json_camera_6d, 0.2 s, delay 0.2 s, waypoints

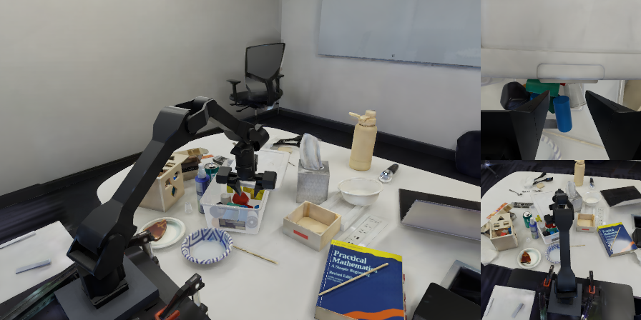R 24 111 995, 7 78 63, 97 9 -22, 46. Camera 646, -3 -90 -44
{"arm": {"position": [0.024, 0.111, 0.995], "rotation": [0.231, -0.623, 0.748, 0.970, 0.092, -0.223], "gripper": 0.046}}

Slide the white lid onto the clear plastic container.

{"arm": {"position": [0.023, 0.077, 0.975], "rotation": [0.312, -0.620, 0.719, 0.949, 0.163, -0.271], "gripper": 0.047}}
